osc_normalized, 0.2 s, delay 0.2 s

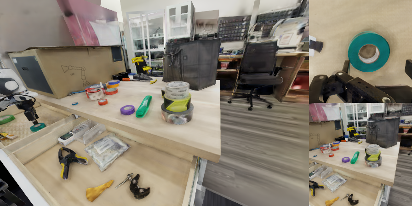R 466 405 -106, 2 1 -100, 37 93 1, 88. Camera 269 -600 281, 79 42 -44, 43 -90 -7

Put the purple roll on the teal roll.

[0.090, -0.305, 0.187, 0.002, -0.003, -0.040, -0.99]
